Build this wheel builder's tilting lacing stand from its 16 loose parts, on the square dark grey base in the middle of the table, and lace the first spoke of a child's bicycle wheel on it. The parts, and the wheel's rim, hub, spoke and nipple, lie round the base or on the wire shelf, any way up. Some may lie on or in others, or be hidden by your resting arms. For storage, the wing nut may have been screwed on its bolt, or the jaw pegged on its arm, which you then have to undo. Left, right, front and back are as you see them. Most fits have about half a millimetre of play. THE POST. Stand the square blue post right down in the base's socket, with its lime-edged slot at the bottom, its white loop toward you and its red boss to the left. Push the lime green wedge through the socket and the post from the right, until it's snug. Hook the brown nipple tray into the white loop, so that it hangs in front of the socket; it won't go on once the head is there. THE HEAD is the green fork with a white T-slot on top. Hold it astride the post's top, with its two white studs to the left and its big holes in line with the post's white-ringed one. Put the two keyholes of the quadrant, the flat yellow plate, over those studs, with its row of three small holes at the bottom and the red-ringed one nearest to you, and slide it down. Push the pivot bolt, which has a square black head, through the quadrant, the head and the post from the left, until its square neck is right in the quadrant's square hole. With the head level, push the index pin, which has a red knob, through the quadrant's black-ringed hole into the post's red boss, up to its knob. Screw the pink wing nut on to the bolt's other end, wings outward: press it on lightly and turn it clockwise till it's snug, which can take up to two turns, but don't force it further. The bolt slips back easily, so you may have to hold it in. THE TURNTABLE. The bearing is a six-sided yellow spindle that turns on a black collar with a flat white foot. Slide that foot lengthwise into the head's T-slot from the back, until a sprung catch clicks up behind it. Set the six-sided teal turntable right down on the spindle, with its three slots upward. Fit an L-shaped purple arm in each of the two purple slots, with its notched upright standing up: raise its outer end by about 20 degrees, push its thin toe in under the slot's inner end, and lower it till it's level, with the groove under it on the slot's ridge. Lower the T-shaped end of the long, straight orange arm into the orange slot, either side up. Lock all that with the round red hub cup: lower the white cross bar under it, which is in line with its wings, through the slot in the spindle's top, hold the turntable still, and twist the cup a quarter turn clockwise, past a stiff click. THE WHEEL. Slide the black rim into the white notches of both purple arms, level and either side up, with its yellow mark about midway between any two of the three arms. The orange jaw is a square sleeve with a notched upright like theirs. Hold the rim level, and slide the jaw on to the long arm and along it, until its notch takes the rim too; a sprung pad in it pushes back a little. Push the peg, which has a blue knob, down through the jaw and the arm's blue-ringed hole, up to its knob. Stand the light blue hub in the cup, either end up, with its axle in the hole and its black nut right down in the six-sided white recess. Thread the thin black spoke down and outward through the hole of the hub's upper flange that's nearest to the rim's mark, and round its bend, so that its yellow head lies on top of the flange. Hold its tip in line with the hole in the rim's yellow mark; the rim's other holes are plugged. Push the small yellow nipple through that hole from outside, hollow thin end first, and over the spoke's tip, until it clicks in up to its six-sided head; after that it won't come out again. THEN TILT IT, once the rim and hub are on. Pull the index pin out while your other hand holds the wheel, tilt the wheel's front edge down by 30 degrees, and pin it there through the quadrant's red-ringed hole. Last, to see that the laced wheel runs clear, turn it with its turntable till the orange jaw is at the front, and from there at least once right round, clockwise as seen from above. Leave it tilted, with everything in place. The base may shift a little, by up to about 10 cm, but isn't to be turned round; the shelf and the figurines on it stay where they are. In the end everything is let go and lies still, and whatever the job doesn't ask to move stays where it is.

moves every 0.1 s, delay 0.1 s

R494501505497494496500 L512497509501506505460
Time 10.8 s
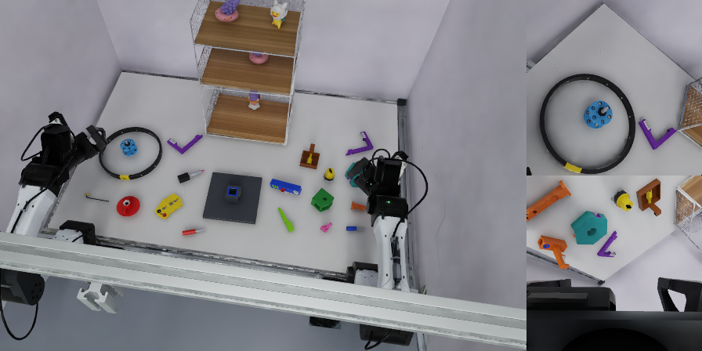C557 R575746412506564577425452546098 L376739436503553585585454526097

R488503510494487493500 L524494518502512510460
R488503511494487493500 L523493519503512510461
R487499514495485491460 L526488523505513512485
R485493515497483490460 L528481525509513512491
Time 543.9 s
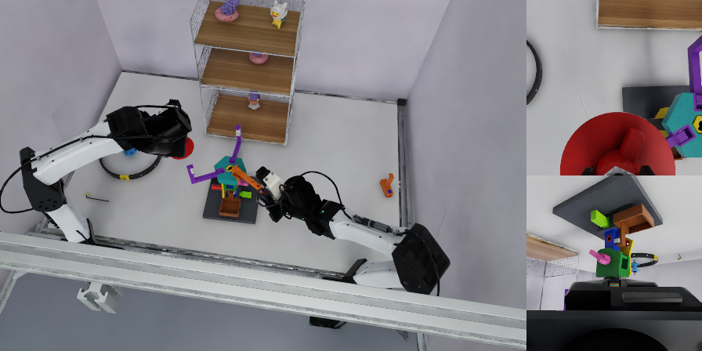C557 R497759402434551555436499423011 L445727423516582555598493482026

L543512498495505504490
L543514497495505504490
L542516495496505503490
L530511494497504502490
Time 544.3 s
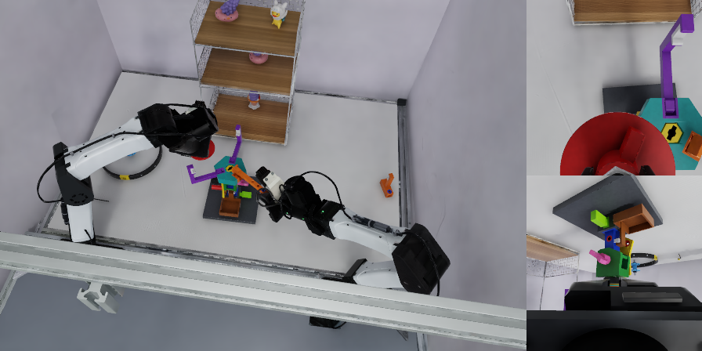C557 R497759402434551555436499423011 L459731425515584552598496478026

L527514493497503502490
L525514493497503502490
L527514494498503500490
L526517494497503501490
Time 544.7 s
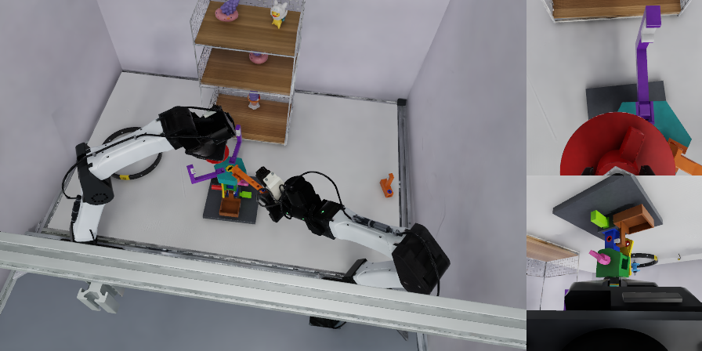C557 R498759402434551555436499423011 L468735425515586550597497476026

L520514494498502501490
L517510495
L510509494
L507509493499501499490
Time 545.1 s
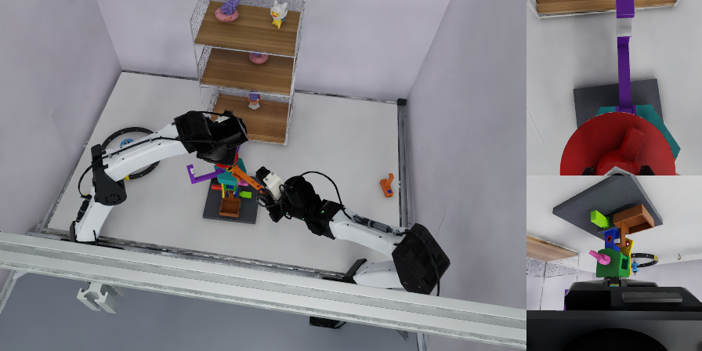C557 R498759402434551555436499423011 L474740425514587548597499474026

L507511494
L507509495499501499490
L508506495
L508506494
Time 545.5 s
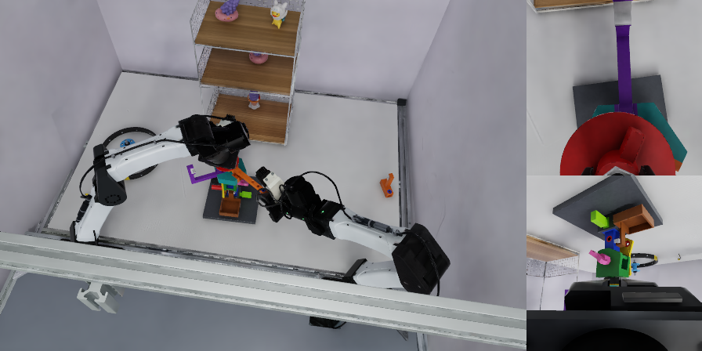C557 R498759402434551555436499423011 L474744425512587548597501474026

L507506494
L506504494
R499496501 L505499494
R499495501 L504498494
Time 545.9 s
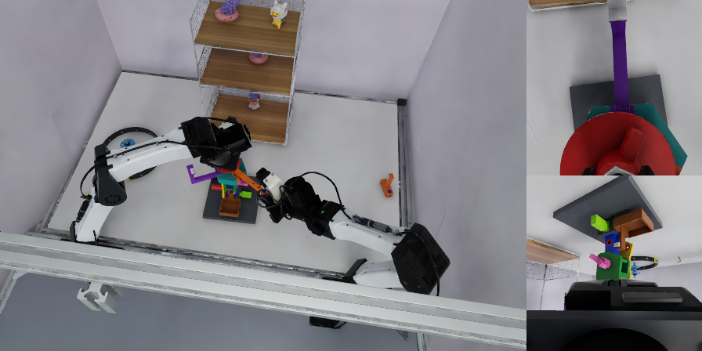C557 R498760402435553554436499423011 L475746424512587547596501474026

R499495501 L503498495
R498495501 L501498496
R498494501 L500497497
R498494502 L499496498
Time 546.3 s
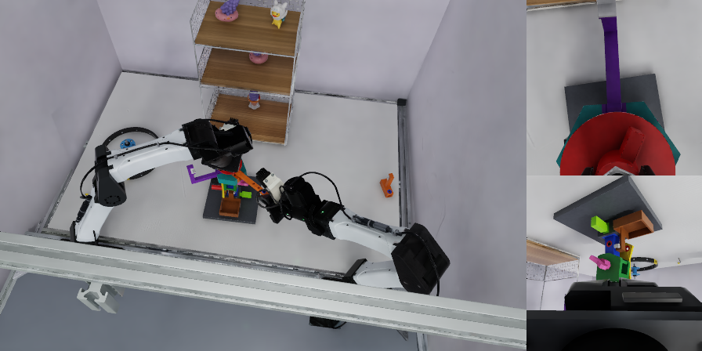C557 R498761402435553554436499423011 L476747424513587547596500473026

R498494501 L499496498
R498494501 L498496499
R498494501 L498496500
R498495501 L498497500
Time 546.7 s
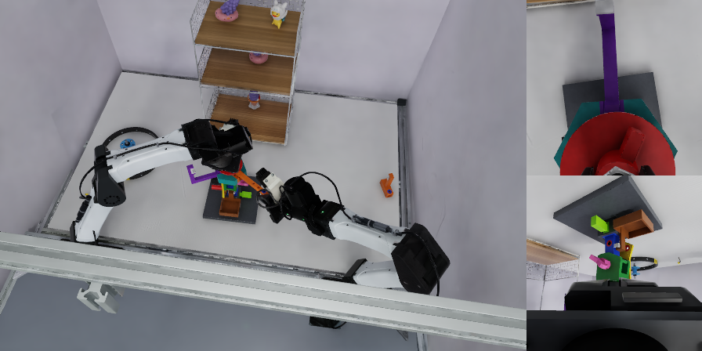C557 R498760402435553554436499423011 L476746423514587547596499473026

R499496501 L498499501
R499497500 L499500501
R499497500
R500497500
R500497500
R499497500
R500497500
R500497500
R500498500
R499498500
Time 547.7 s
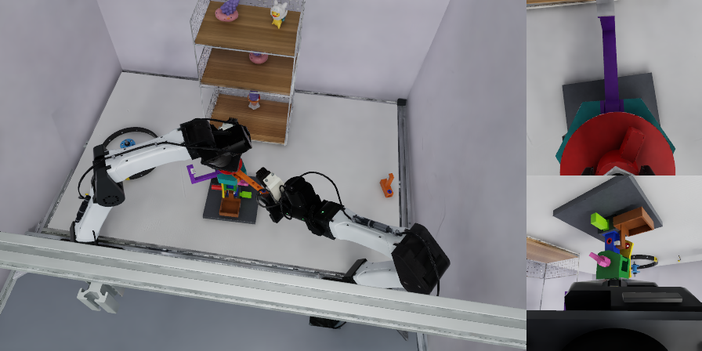C557 R498760402434552555436499423011 L476746423515587547596498473026

R499498501
R499498501
R499498501
R499498501
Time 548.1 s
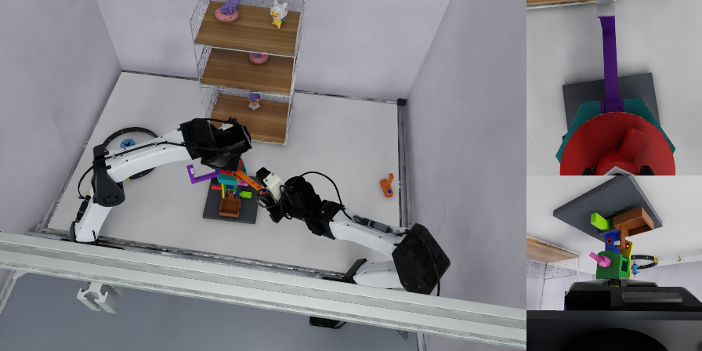C557 R498760402434552555436499423011 L476745423515587547596498473026

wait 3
L501502502498504500490
L502502503496508499490
L502505503497507499490
L501507502497505499490
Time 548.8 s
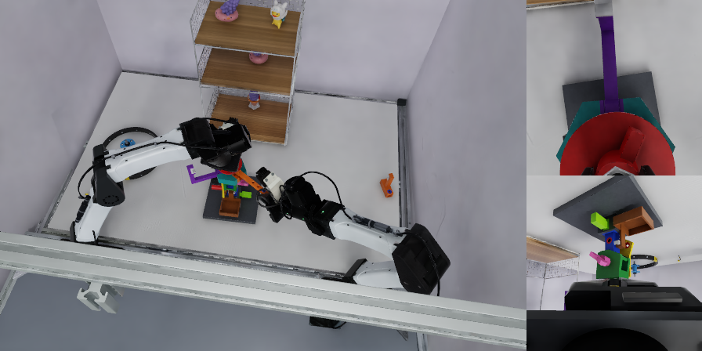C557 R498760402434552555436499423011 L476745423515588546596498471026

L500509502498503499490
L500511501
R499498501 L500511501
R498497501 L499509502
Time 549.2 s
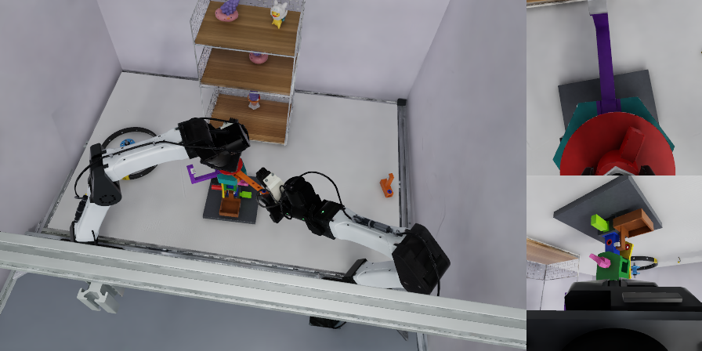C557 R498760402435553554436499423011 L476746423518588545595497469026

R498496501 L499508502
R498496501 L499507502
R498496502 L499507502
R499496502 L499507502
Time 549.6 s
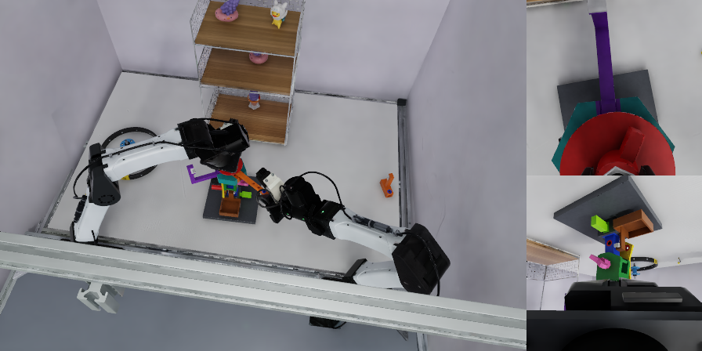C557 R498760402435553554436499423011 L476747423518588545595496469026

R499496502 L499507502
R498495501 L499506501
R498495501 L499505501
R498495501 L499505500
